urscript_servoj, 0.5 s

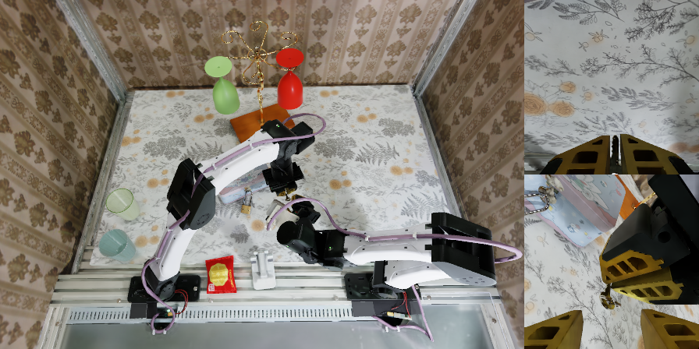R joints 74 74 28 4 52 -16, 204 -57 115, 88 23 -41, 47 -52 72, 36. L joints -53 126 115 -78 10 -66, 253 -43 99, -13 -12 -98, 28 -96 8, 4. Camera -165 6 938, 49 2 -87, -1 -100 -3
servoj([1.2836, 1.2951, 0.4924, 0.0761, 0.9118, -0.2852]) # right
rq_move(164) # right
servoj([-0.9205, 2.1954, 2.0030, -1.3635, 0.1789, -1.1442]) # left
rq_move(245) # left

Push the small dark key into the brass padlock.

servoj([1.2599, 1.3407, 0.4911, 0.1302, 0.8967, -0.7420]) # right
rq_move(178) # right
rq_move(255) # left
